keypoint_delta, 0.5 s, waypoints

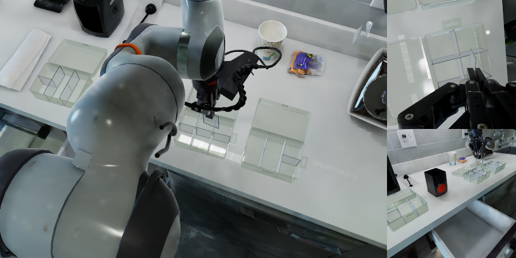R 43 818 462, 9 98 -20, -50 -13 -86, 1. Camera 962, 0 89 45, 100 0 0

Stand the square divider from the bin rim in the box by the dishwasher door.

R638492423424497563434502568
